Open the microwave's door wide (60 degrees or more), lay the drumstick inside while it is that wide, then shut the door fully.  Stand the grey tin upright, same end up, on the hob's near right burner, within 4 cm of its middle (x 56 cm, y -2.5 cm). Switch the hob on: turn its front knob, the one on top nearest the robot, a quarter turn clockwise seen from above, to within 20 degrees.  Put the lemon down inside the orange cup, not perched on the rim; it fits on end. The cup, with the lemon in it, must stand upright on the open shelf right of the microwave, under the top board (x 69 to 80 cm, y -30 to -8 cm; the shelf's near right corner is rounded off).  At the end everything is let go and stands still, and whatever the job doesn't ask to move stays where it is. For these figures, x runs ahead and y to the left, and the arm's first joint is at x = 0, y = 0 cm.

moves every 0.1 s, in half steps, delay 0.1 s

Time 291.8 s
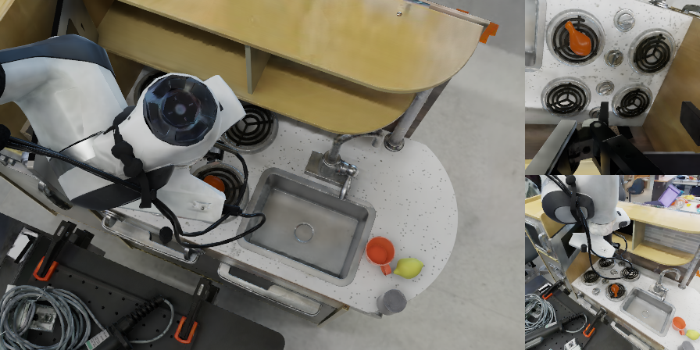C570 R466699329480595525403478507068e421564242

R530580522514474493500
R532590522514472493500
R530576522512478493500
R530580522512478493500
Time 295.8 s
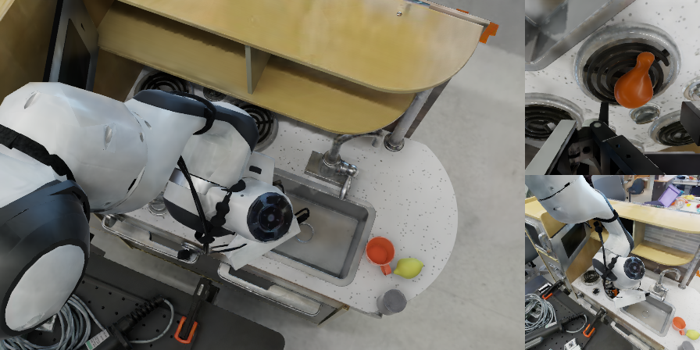C570 R478753332472589537415495448068e442599275

R490548516
R494546515
R501540513
R505532512499498496500
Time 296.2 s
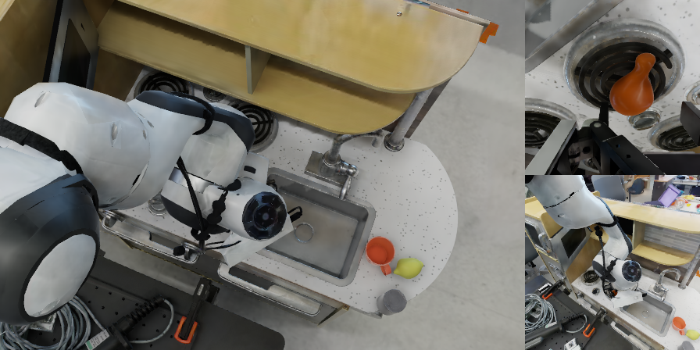C570 R475758334470588537415493448068e443603278

R506526510
R506524508
R506520508
R505520505
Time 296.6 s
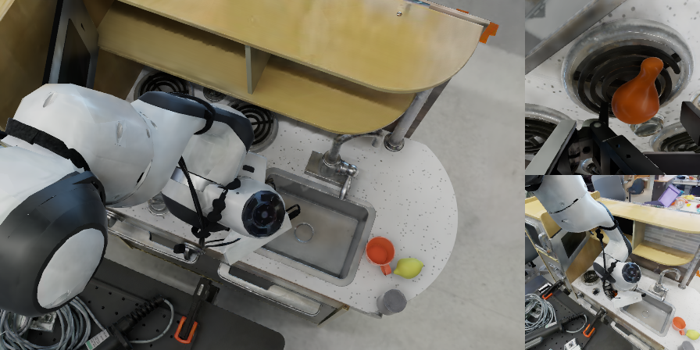C570 R475761336470588537416494447068e443606279

R505520505
R507516504
R508512500
R509510498
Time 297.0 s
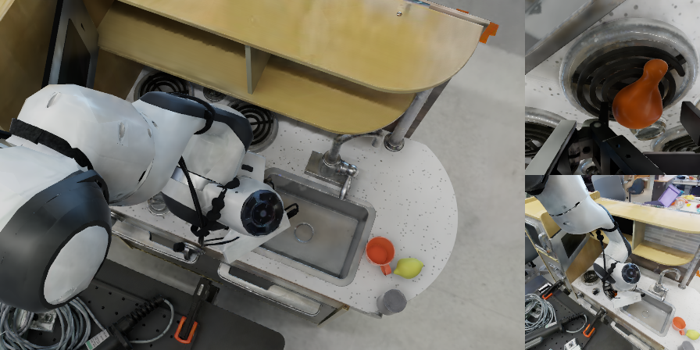C570 R474763336470588537416494446068e443607280

R509506498
R509506498
R509506498
R506504500
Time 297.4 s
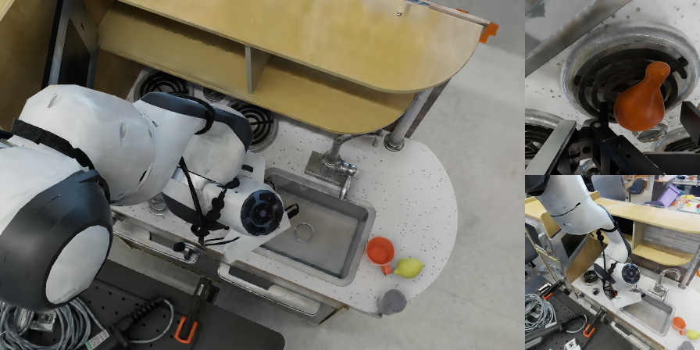C570 R475763336471588537416494447068e443608280

R504504499
hold
hold
hold
